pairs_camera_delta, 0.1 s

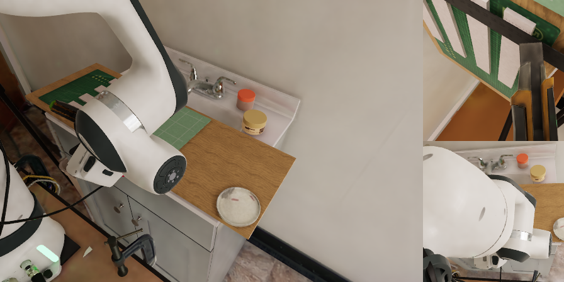R -301 -51 633, -68 -32 66, -50 86 -11, 31. Camera 533, 7 -71 -70

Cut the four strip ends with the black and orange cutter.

position x=+18 y=-18 z=-8 rotation rx=-0.3 ry=+0.6 rz=-3.9 grip=-19
